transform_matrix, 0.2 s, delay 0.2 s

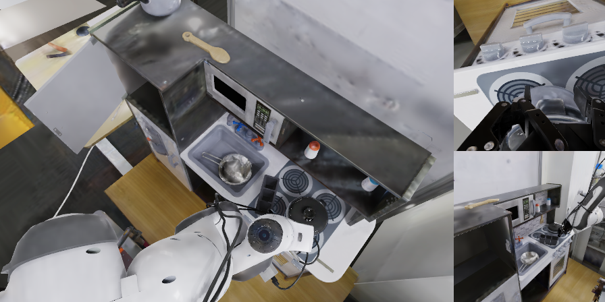R 525 -261 40, 36 -10 -93, 27 96 0, 60. Camera 272 -244 952, 34 29 -89, 65 -76 0
matrix: -0.893 0.269 0.361 0.525 0.250 0.963 -0.098 -0.261 -0.374 0.003 -0.928 0.040; gripper: 0.060

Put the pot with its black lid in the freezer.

matrix: -0.892 0.268 0.365 0.529 0.250 0.964 -0.096 -0.263 -0.378 0.005 -0.926 0.035
